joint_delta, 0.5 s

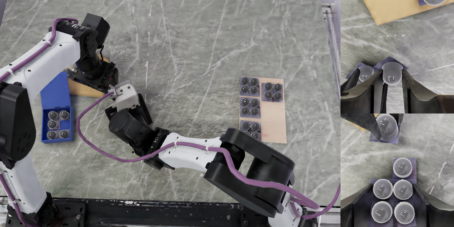R joints 64 121 65 19 29 19, 292 116 31, 75 41 -51, 48 -88 1, 50. L joints -16 116 86 -60 0 -85, 353 163 58, 1 -1 -100, 93 -38 2, 23. Camera 15 -10 833, 33 0 -94, 3 -100 1

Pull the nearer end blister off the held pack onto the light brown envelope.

R500500500500500500495 L534538625417483816493
